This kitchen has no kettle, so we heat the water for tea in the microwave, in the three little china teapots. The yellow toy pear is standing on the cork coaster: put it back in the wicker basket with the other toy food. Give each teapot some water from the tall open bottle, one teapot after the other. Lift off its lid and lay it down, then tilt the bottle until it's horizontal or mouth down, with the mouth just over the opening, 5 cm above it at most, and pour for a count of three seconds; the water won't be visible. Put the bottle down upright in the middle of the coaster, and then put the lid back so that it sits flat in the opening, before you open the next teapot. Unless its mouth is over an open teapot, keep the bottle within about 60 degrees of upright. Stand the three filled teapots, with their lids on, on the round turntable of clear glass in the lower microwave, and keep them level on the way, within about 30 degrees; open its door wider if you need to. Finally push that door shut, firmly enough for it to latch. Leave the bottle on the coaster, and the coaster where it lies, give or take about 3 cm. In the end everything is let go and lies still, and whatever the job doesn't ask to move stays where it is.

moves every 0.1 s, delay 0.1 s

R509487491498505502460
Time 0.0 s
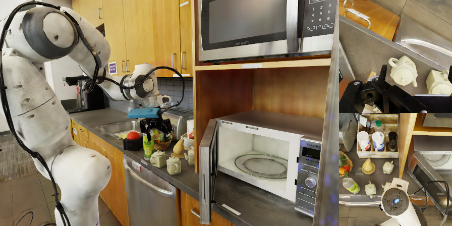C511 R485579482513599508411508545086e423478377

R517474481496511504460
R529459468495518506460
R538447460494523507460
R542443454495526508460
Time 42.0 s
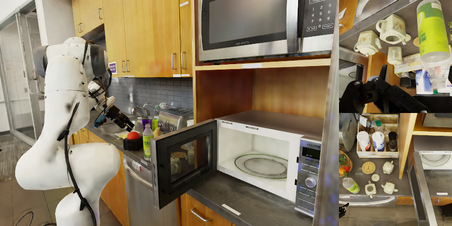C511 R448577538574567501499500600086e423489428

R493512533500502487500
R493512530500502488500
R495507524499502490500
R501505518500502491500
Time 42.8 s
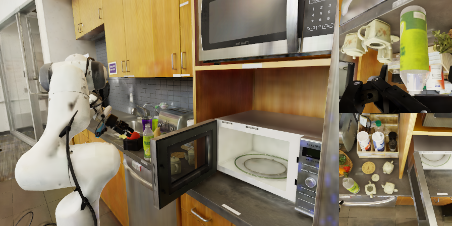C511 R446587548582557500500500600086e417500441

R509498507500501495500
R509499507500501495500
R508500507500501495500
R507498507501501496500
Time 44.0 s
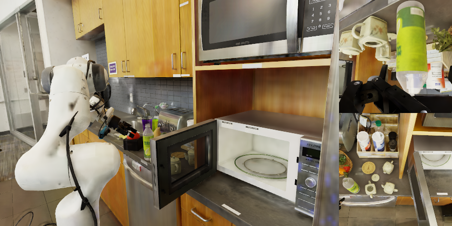C511 R450588551584554499501500600086e417503443

R498498499
R498498499
hold
hold
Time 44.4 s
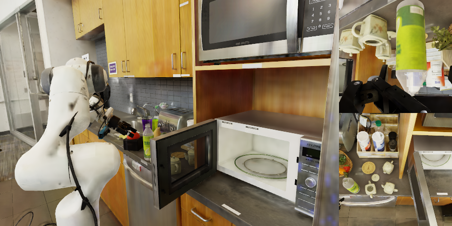C511 R449588551585553499501500600086e416503444

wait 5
R512509499
R524518499
R534525499
R540531499
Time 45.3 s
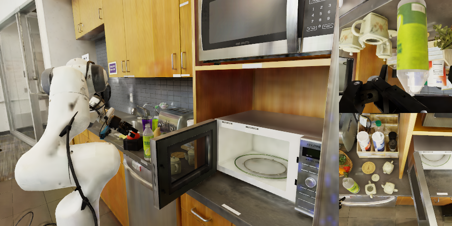C511 R452589550585552498502500600086e417504444

R538530499
R533527499
R524521499
R518517500
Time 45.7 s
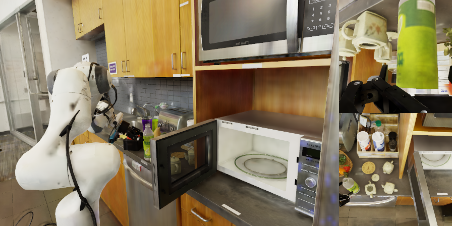C511 R464596550586552497502502600086e420505446

R510512500502499502500
R505509500502499502500
R502507500502499502500
R501506500502499502500
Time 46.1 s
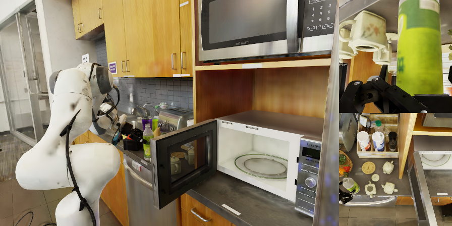C511 R467598550586552497502502600086e421505447

R501506500502499502500
R501505499
R501503499501499501460
R500501498501499501460
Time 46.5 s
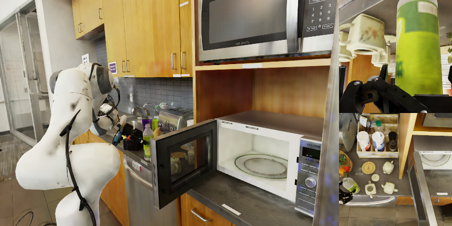C511 R468600551585552498501501600084e421505447

R499499498500500501460
R498498498500500501460
R498497498500500501460
R498497498500500500460
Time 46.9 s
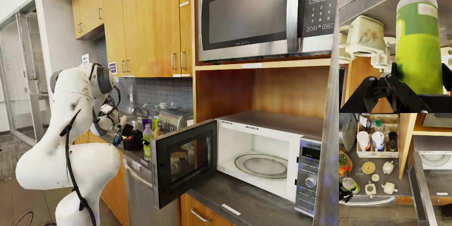C511 R468600551585553499501500600061e422505447

R499497498500500500460
R500498499500500500460
hold
hold
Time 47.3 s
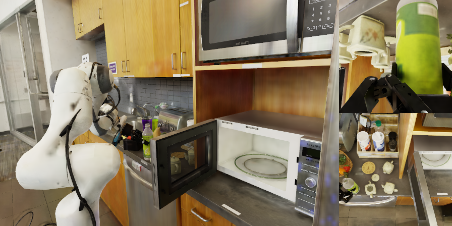C511 R467600550585553499501500600061e422505446

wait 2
R499483500500500501490
R498466500500500503490
R494465498500501511490
R490471495499502518490
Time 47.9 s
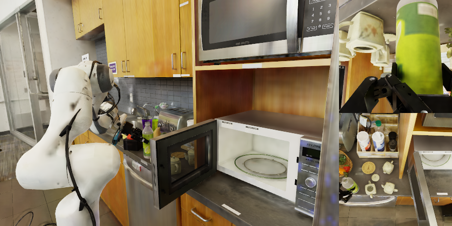C511 R467596551584554500501498600061e423503445

R490487487498505524490
R491500483498506526490
R494509479499507527490
R495514476500508527490
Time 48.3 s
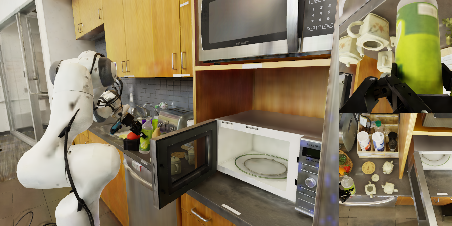C511 R465590548571570496507498600061e427497439

R496515474501509526490
R496514473502509525490
R495510479502507519490
R495509481502506517490
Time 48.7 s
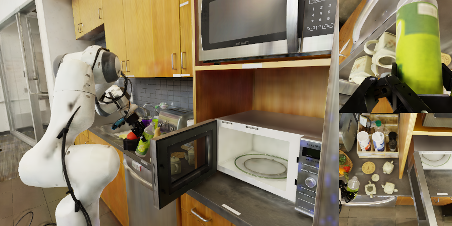C511 R465594541552585492518499598061e432493435

R494508484502505515490
R494508485502505514490
R495507487502504513490
R496505490501503510490
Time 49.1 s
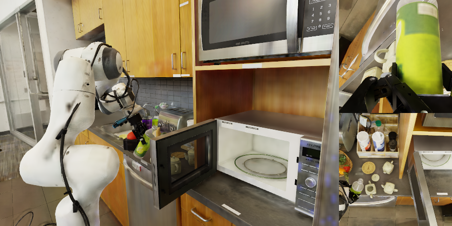C511 R465596537540591491524499597061e435490431

R496505491501502509490
R495505492502503509490
R495505492502503510490
R496504492502503510490
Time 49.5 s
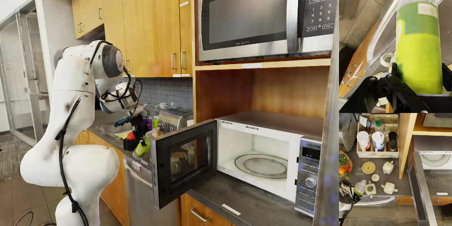C511 R465597534534594491528499596061e436489429

R497503495501502508490
R497501497501500506490
R496501500500500504490
R495501501500499504490
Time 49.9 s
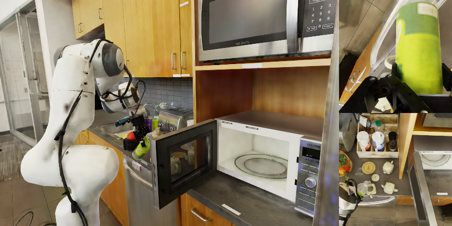C511 R465598532529595491531499595061e437488427

R496501501500499504490
R496501501500499504490
R498501501
hold
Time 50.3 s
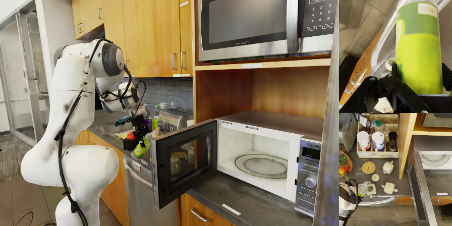C511 R464598532527596491530500595061e437488427

hold
hold
hold
hold
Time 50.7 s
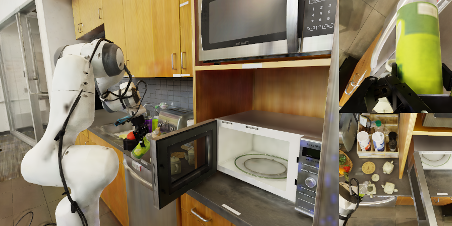C511 R464598532526596492530501596061e437488427

R497503502502501505490
R493507503504501510490
R489511504505500517490
R488513503506500520490
R486513503507500523490
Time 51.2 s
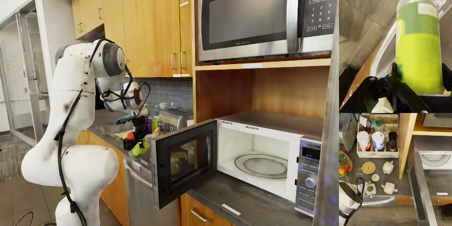C511 R462600533514599495530500595061e438488427

R486512503508500523490
R486508502508500524490
R486505502507500523490
R487500501507500524490
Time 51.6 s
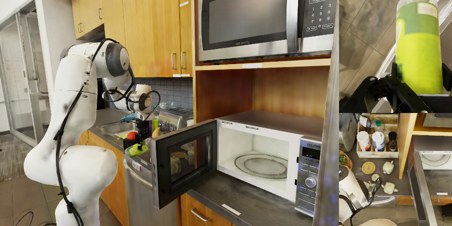C511 R458603535489599503530500595061e442488426

R488497502507499524490
R489494501507499524490
R489493500506499524490
R490491499506499525490
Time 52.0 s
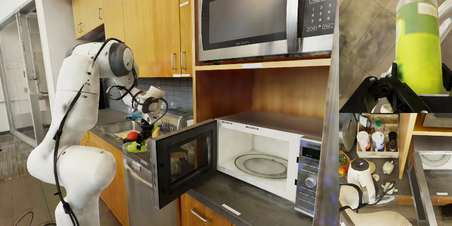C511 R456601536465593513531498595061e446488425

R491491499506499526490
R493492500505499523490
R495494501503499520490
R494498503501498514490
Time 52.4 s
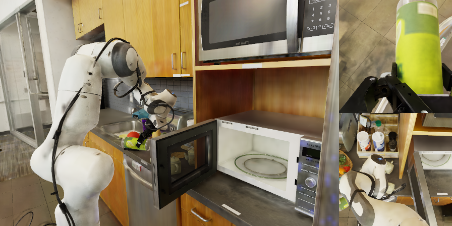C511 R455597535445581520531498595061e450488424

R493500505500498509490
R493502506499498505490
R493502506498499504490
R494502505497499503490
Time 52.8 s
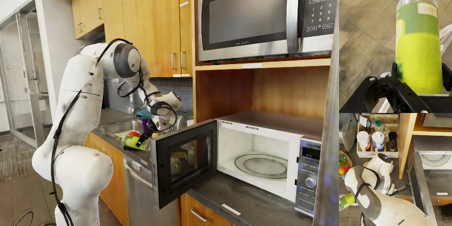C511 R455596534440577522531497595061e452489424

R496503504497499503490
R498503504497499503490
R499503503498500502490
R501502502
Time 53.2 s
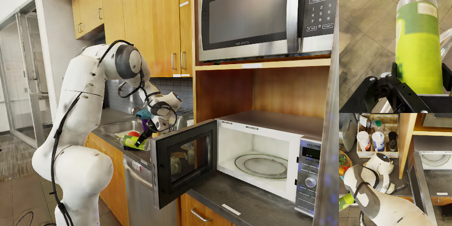C511 R453597535438575520529499596061e452490425

hold
hold
R499498498
R499499498
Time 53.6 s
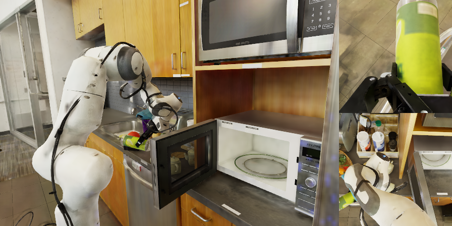C511 R453597536437575520530500595061e453491426

R500500497
R500500497
R501500497
R500500497
R500500497
R500500497
R500500497
R500499497
R500499498
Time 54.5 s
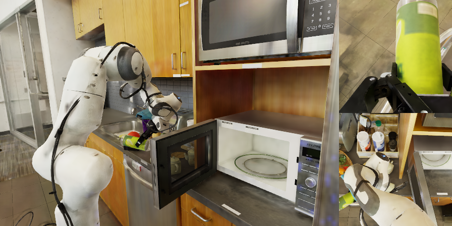C511 R453597536437575520530500595061e453491426

R500499498
hold
hold
hold
hold
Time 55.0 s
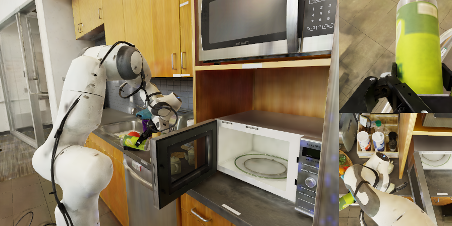C511 R453597535437575519530500596061e453490426

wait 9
R500504500498500494490
R500508500496500489490
R499511500494500482490
R496511500493500478490
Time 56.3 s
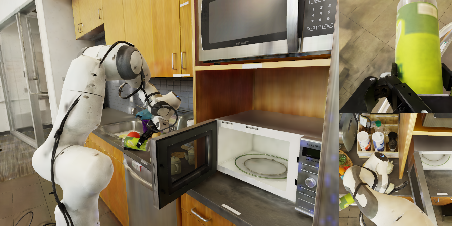C511 R455599535442580518530500595061e452490426

R497510499492500475490
R499508498492500474490
R504506496492500474490
R507505495493500475490
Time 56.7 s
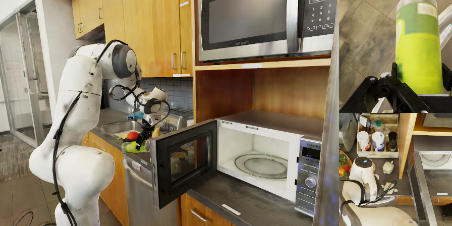C511 R455602536464593510530501595061e447489426

R510502495493500475490
R511499495493500475490
R513494495492500474490
R513490495492500474490
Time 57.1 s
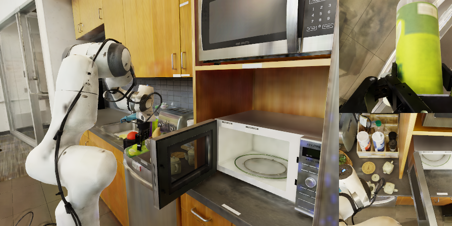C511 R458603534490600503530500595061e443488426

R515485495492499475490
R517481495491499475490
R522467504491496476490
R526455512492494476490
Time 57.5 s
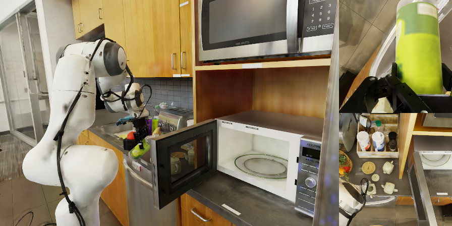C511 R462600533517598496529499596061e439487426

R534447523492491476490
R540446530493490476490
R543459533493490478490
R543474533493491480490
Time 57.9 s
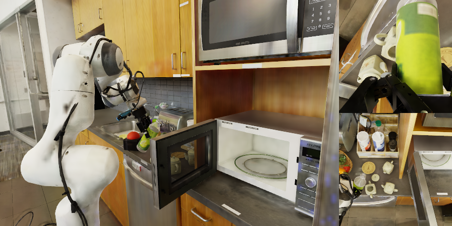C511 R472584537541591494521497598061e437488427

R539488531492492482490
R540497531492493482490
R541501531492493482490
R540502530493494482490
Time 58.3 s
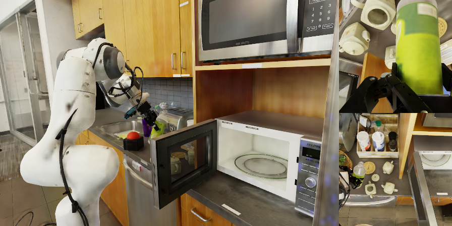C511 R485578544558581495515496599061e437491432

R541505529493495482490
R542506529494495482490
R542508530494496481490
R541514530495496482490
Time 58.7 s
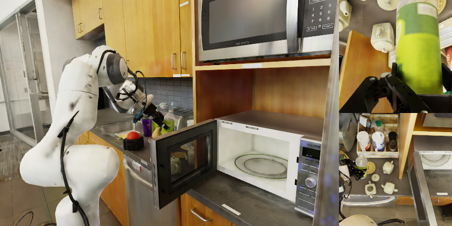C511 R498578550571570495510498599061e437497439

R538519530496497483490
R533522528497497485490
R522517524497497489490
R512519520498498492490
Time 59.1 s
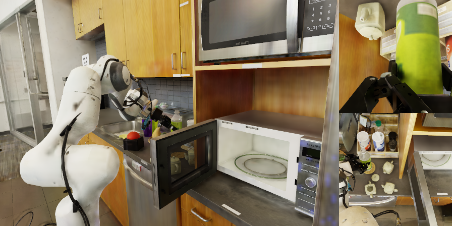C511 R510583554581558494508499600061e438504446

R505518516498498495490
R501518514498498496490
R501516512498498497490
R501515511498498497490
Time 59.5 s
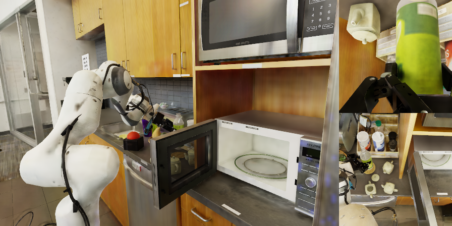C511 R512588556583555494508499600061e438508449

R501514511499498497490
R500513510499498497490
R500513510498498498490
R499513509498498498490
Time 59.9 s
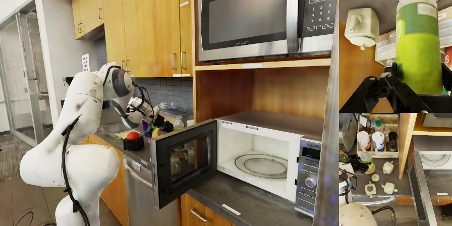C511 R512591556583555494508499600061e438509451

R500513509498498498490
R500510509498498498490
R500507509498498498490
R500505509498498498490
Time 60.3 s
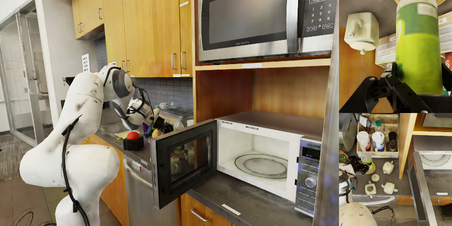C511 R512594556583555494508499600061e438510451

R500503510498498498490
R500503509498498498490
R500504508498498498490
R500503506498498498490
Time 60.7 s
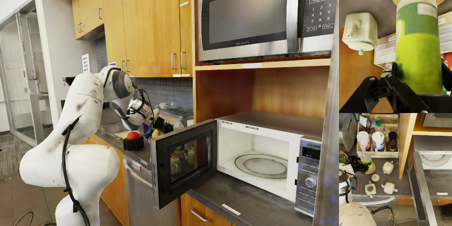C511 R512594558584554494508499600061e437511452

R500502504
hold
R501498500
R501498499
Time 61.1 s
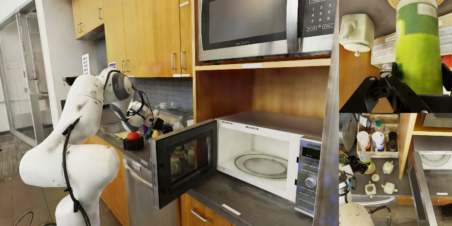C511 R512595559585553495506500600061e437513454

R500498498
R499499498
R499500497
R499500497
R499500497
R499500497
R499500497
R499500497
R499500497
R499500497
R499500497
R499500498
R499499498
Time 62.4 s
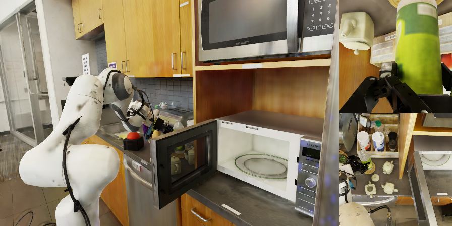C511 R512595559585552495506501600061e437513454

hold
hold
hold
hold
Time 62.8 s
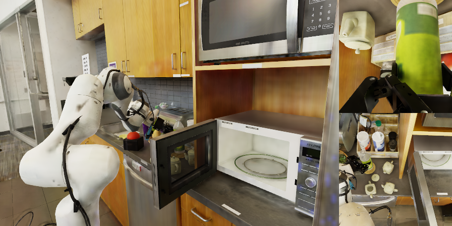C511 R512594559585553495506501600061e437513453

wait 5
R501505500
R501508500
R501512501
R501514502
R501512503
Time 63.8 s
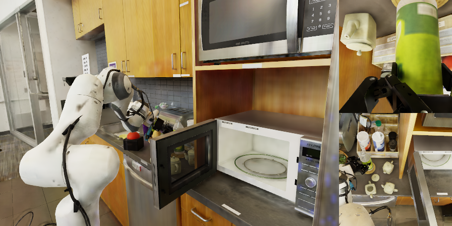C511 R512596558585553494506502600061e437512453

R501510504
R502508505502500500525
R502507506502500500525
R502507506502500500525
